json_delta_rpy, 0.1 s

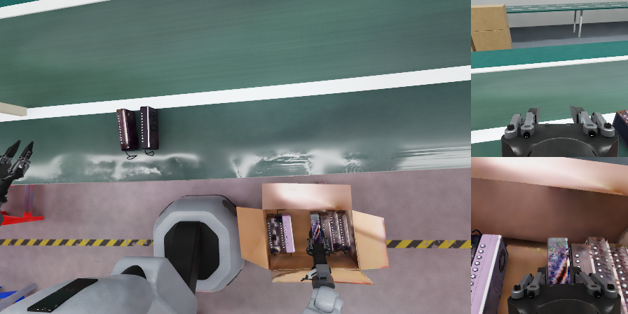R 107 -636 -179, 65 -2 -76, 9 -99 10, 34. L 485 307 243, 88 -12 -47, -13 -99 0, 48. Camera 403 -503 954, 1 17 -99, -4 -98 -17

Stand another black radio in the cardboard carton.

{"right": {"position": {"x": 0.0, "y": 2.8, "z": -1.9}, "grip": 0.00}}
